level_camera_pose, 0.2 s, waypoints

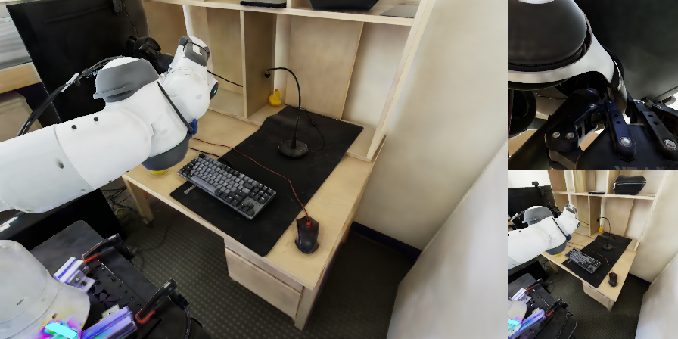R -438 260 1022, -84 -29 46, -6 -79 -61, 18. Camera 621, -1 65 76, 100 2 0
R390565505416471546494421439018

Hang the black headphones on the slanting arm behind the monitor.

R390566504416470545494422438000
